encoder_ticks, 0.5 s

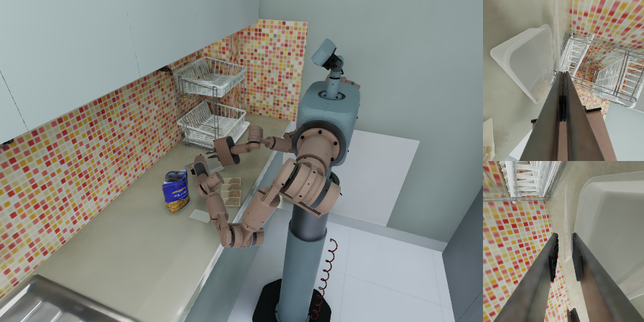R joints -73 99 53 -94 -44 71 146, 588 -168 85, 86 -20 -48, -44 20 -88, 16. L joints -113 -93 143 -75 -51 18 -68, 572 -70 102, 46 -86 -23, 32 -8 94, 0. Camera -70 995 951, 31 -76 -56, -93 -38 0
1217,3169,2653,983,1553,2860,3708,16,767,990,3673,1198,1465,2250,1277,0

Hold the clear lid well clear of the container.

1231,3164,2643,973,1566,2883,3705,2,767,990,3673,1198,1465,2250,1277,0
